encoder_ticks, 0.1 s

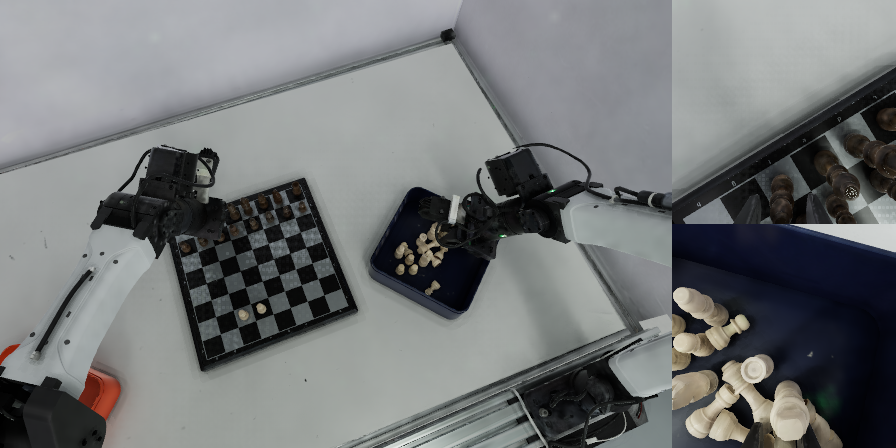R joints 4 96 44 -17 -25 -47, 322 -304 32, 29 45 -84, 83 -56 -1, 20. L joints -32 145 130 -49 0 -1, 505 88 59, 37 -22 -90, -53 -85 0, 26. Camera 127 -12 771, 36 -14 -92, -36 -93 0
2096,3138,2553,1854,1762,1517,20,1684,3703,3529,1492,2048,2035,26

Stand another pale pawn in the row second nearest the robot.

2097,3138,2555,1851,1766,1517,20,1685,3705,3532,1493,2051,2036,26
